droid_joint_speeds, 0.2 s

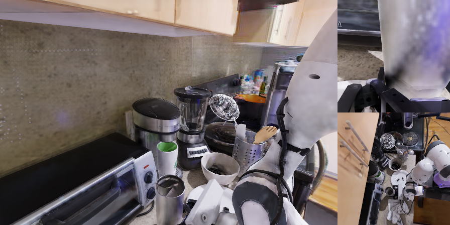R joints 15 19 16 -146 -153 127 -14, 513 233 58, 90 14 -41, 15 -99 0, 74. Camera 281 488 524, 63 -69 -36, -74 -68 1

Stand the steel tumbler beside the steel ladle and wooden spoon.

[-0.01, -0.39, 0.04, -0.16, 0.14, 0.21, -0.06, 0.61]
